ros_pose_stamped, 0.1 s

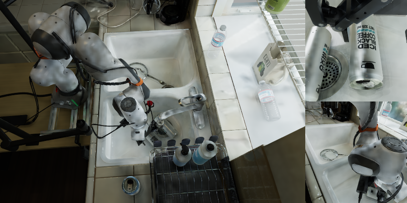R 433 -323 -120, 25 -16 -95, -80 -59 -11, 87. Camera 418 -627 931, 4 45 -89, 100 -9 0
pose: {position: {x: 0.4334, y: -0.3233, z: -0.1199}, orientation: {x: 0.879, y: -0.452, z: 0.150, w: 0.014}}
gripper: {position: 0.0871}

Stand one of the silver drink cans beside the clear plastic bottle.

pose: {position: {x: 0.4494, y: -0.3210, z: -0.1239}, orientation: {x: 0.879, y: -0.449, z: 0.157, w: 0.003}}
gripper: {position: 0.0876}
